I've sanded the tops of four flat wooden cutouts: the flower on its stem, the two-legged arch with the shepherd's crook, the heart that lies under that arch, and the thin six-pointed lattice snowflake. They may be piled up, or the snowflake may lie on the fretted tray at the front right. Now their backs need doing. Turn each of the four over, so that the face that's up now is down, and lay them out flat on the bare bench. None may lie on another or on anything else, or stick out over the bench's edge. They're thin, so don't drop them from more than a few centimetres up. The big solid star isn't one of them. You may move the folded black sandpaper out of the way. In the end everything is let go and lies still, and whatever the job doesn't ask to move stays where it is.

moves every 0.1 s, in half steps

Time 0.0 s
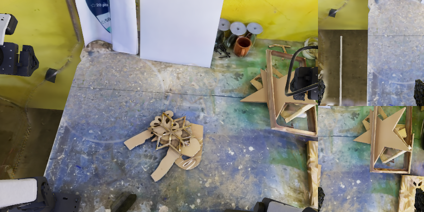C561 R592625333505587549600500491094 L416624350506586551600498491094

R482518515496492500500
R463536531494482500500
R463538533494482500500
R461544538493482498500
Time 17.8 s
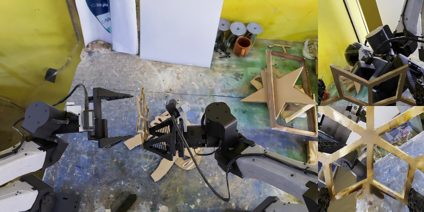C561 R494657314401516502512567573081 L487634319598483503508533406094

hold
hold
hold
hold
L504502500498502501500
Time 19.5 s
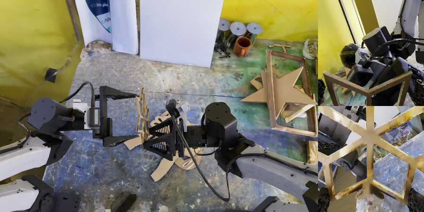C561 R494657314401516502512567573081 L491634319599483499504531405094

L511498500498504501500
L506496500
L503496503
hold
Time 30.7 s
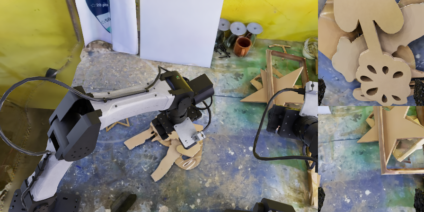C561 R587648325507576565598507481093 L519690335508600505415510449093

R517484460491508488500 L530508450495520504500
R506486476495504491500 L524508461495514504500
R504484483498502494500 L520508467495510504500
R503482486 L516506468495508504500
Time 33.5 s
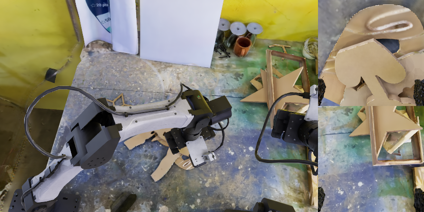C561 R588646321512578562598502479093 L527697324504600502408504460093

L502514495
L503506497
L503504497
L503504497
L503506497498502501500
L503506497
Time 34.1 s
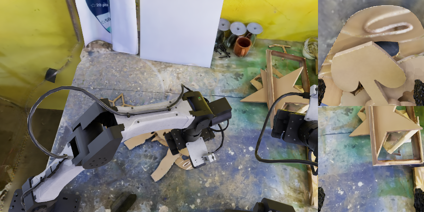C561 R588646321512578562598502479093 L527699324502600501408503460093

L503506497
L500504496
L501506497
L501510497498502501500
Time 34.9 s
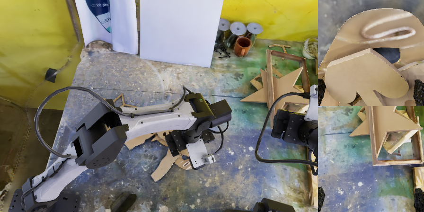C561 R588646321512578562598502479093 L527702323501600499408500461093

L503508501
L503504501
L503504501
L503504501
L503504501
L503504501
L503504501
L503504501
L503504501
L503504501
L503504501
L503504501
L503504501
L503504501
L503504501
L503504501
L503504501
L501504502
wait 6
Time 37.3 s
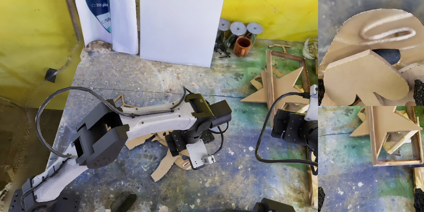C561 R588646321512577562598502479093 L527702323500600499408500462093

L500504500501500502460
L500504500501500502460
L503502503502498499460
L503502503502498499460
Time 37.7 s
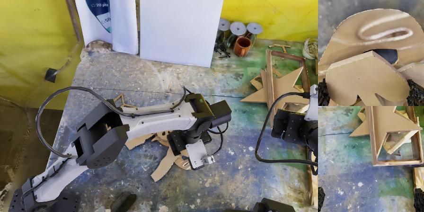C561 R588646321512577562598502479093 L526702323499600499408499462078

L503502503502498499460
L503502503
L503502503
L503502503
L503502503
L503502503
L503502503
L503502503
L503502503
R491502521506492500500 L507476506499496492490
R482504543511482500500 L509450507499492485490
R471502566518472497500 L519428510498488471490
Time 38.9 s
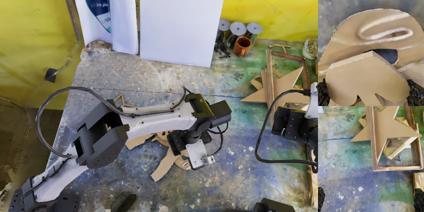C561 R588644324511574566598502481093 L526702323500600498408499461078

R459504579523462498500 L526406514497484456490
R450506585526458497500 L532384516494480445490
R449500585531456497500 L537370518494480438490
R445492580535454496500 L539362518495480436490
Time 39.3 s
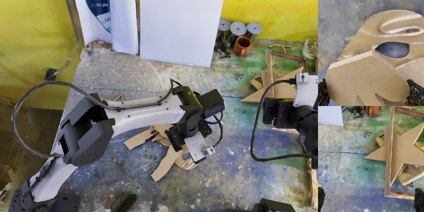C561 R582645336499566575600502500093 L529695326520598496412516454078

R443488577537454495500 L533360515497482435490
R438484568538454492500 L526358512497484435490
R434486563538452492500 L524354512499484434490
R433486555537454490500 L520350514499486434490
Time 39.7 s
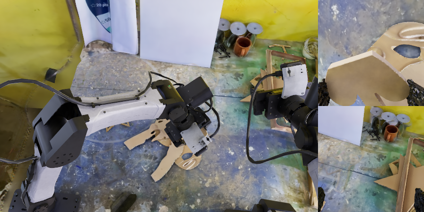C561 R575643345486554583598499518093 L531685327540591495420532449078

R433484550537454490500 L518346513500488432490
R428486542539454490500 L505344509502490431490
R425488534539454490500 L496340506502492431490
R422498525537452490500 L485336501503494428490
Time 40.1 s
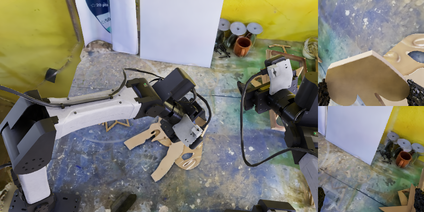C561 R565640352469539587592489538093 L530672328564577496435551444078

R421500517537452490500 L480332497505496428490
R420502509537452490500 L470336488507500427490
R419502500539454490500 L466336483509502428490
R439500497529464491500 L477362485510502441490
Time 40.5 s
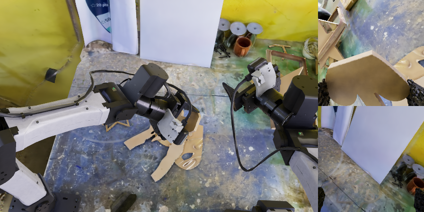C561 R554641354452527584581478554093 L524659326582558497451566443078

R443500491529466491500 L471364481511504443490
R442502488531466491500 L460368474512506442490
R448512485523470493500 L459384475512504451490
R445518480523468493500 L453376471515506448490
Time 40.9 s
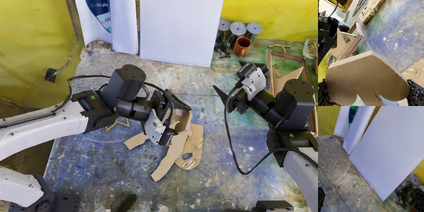C561 R547640353442518579573468561093 L519651324591542496463575445078

R443512474527468492500 L448374464518508444490
R448514475523470493500 L446390465516506451490
R446514469523468493500 L441392456518508451490
R449514466525468493500 L439392450522510449490
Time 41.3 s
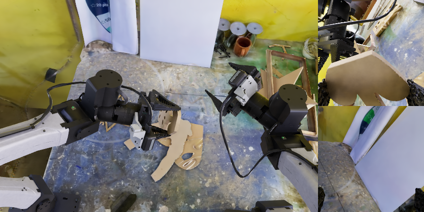C561 R540640350432510573563458565093 L512644319596526494475583449078

R451516465523470493500 L437404451520510452490
R451518461523470493500 L431426451519506459490
R450516459525470493500 L427446453517502466490
R454518457523470493500 L426464455514500474490
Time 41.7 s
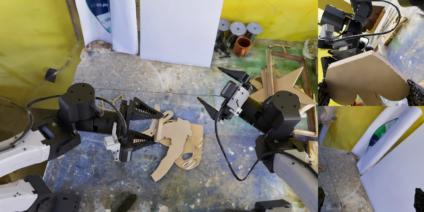C561 R534641346423504564553448567093 L502641312599513493485587454078

R449520449527468492500 L449460468513500478490
R445522439531464493500 L471454481510500481490
R439524429533460492500 L486456490509500484490
R442524424536458493500 L486460492508498486490
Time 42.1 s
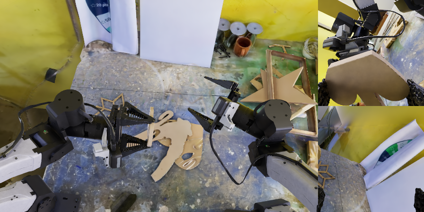C561 R526643338413498550540437567093 L499640310599509492488589456078

R439522418536458493500 L486464492507498489490
R441524415534458494500 L487466494507496489490
R457520435526468495500 L487468494507496489490
R461526453511474496500 L490476497504498492490
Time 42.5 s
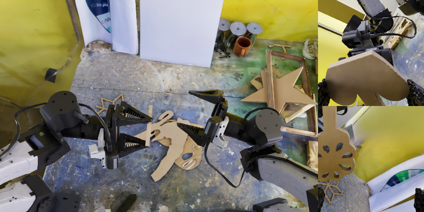C561 R517644328405493532526426562093 L497637309600505493492590458078

R461532465500478496500 L496488500
R457540469492478495500
R463538475490482495500
R470532481490486495500
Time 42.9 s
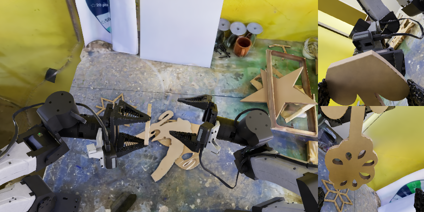C561 R512648324403495523519426565093 L497636309600504493493590458078

R475524486492488496500
R477516489495490498500
R476510494497490497500
R479508495497490497500
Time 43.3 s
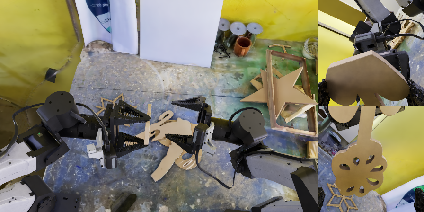C561 R508649323402496518515427567093 L497636309600504493493590458078

R480510497497492497500
R482516496494492496500
R483518494492494496500
R488516496492494496500
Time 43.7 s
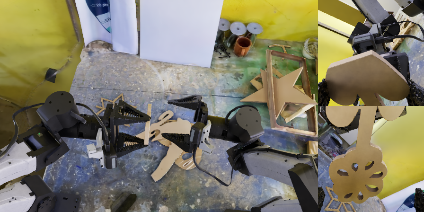C561 R506649323401496515513426566093 L497636309600504493493590458078

R492516496492496496500
R495516498492498496500
R494516496492498496500
R494516496492498496500
